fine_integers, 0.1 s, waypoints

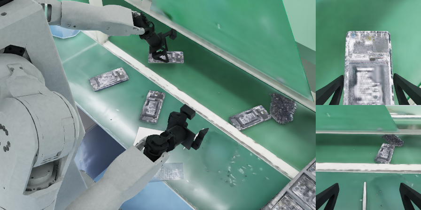R 451 -250 149, 94 0 -34, 0 -100 1, 89. L 723 134 41, 38 -39 -84, -72 -69 0, 75. Camera -64 -564 997, 45 43 -78, 69 -72 0
45111,-25014,14897,25650,153,18020,8925,72277,13378,4128,25935,-11038,7709,7471

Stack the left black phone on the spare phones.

45255,-24923,15099,25644,148,18017,8919,72354,13176,5330,25865,-10922,7861,5430
